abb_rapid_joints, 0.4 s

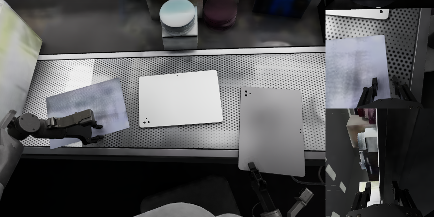R joints -50 18 -18 -78 111 -12 66, 166 -253 3, 100 1 0, 0 0 -100, 41. L joints -62 48 89 -67 -29 -1 -60, 442 190 17, -4 -58 -82, -100 7 0, 31. Camera 127 -49 868, 35 0 -94, -30 -95 -12
T_ROB_R: MoveAbsJ [-49.9,18.2,-17.9,-78.5,110.6,-11.8,66.3], vmax, fine, tool0;
T_ROB_R: g_MoveTo 40.7;
T_ROB_L: MoveAbsJ [-61.8,48.2,88.8,-67.3,-28.5,-1.2,-59.9], vmax, fine, tool0;
T_ROB_L: g_MoveTo 31.4;

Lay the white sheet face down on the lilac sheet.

T_ROB_R: MoveAbsJ [-49.9,18.2,-17.9,-78.6,110.6,-11.8,66.1], vmax, fine, tool0;
T_ROB_R: g_MoveTo 0.0;
T_ROB_L: MoveAbsJ [-61.2,48.1,89.0,-67.0,-28.4,-1.7,-59.3], vmax, fine, tool0;
T_ROB_L: g_MoveTo 0.0;
